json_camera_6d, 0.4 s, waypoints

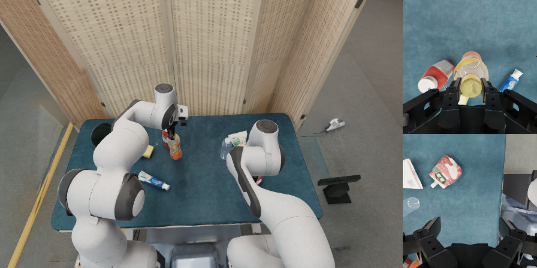R 206 163 1023, -2 58 82, 3 82 -58, 85. L -146 2 1179, -1 55 83, 6 83 -55, 28. Camera 1236, 0 -57 -82
{"right": {"position": [0.206, 0.163, 1.023], "rotation": [0.999, -0.018, 0.032, 0.034, 0.817, -0.575], "gripper": 0.085}, "left": {"position": [-0.146, 0.002, 1.179], "rotation": [0.998, -0.044, 0.038, 0.058, 0.832, -0.551], "gripper": 0.028}}

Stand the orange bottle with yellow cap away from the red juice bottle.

{"right": {"position": [0.206, 0.163, 1.023], "rotation": [0.999, -0.018, 0.032, 0.034, 0.817, -0.575], "gripper": 0.085}, "left": {"position": [-0.019, -0.003, 1.189], "rotation": [0.997, -0.057, 0.046, 0.073, 0.823, -0.564], "gripper": 0.000}}
